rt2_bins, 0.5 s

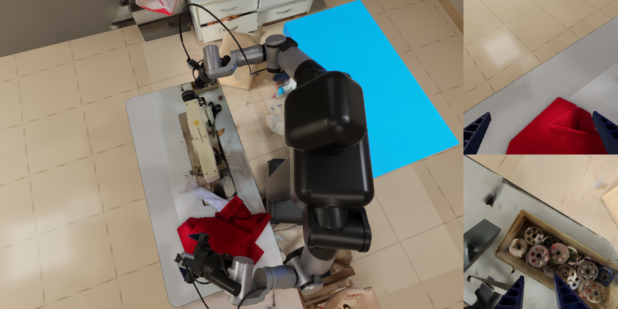R 456 -477 68, 36 -25 -90, -60 -80 -1, 32. L 437 330 202, 78 -20 -59, -26 -97 -2, 103. Camera 260 203 1123, 2 -27 -96, -100 -5 0

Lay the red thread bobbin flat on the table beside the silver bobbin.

0 138 122 127 133 137 82 174 128 128 128 128 128 128 0
